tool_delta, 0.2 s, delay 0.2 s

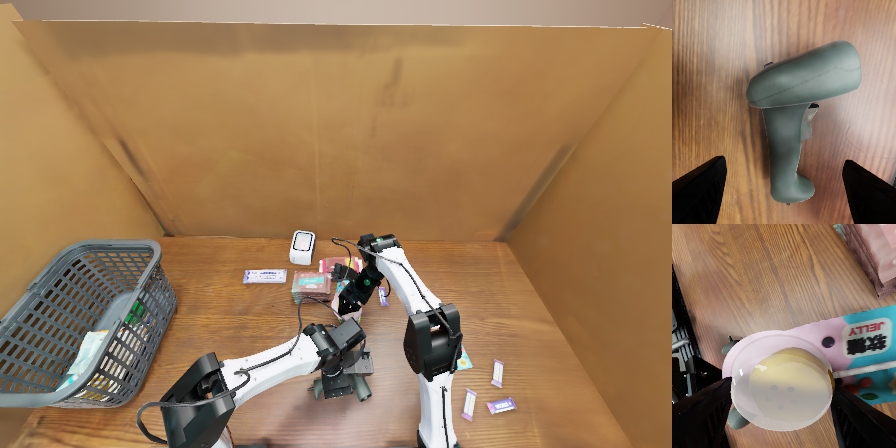R 39 739 393, -48 85 -22, 42 44 79, 66. L 20 820 225, 21 98 3, 15 0 -99, 75. Camera 913, 1 71 71, 100 -1 0

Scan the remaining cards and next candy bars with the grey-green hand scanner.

R512492503504504494493 L494502503500499500499
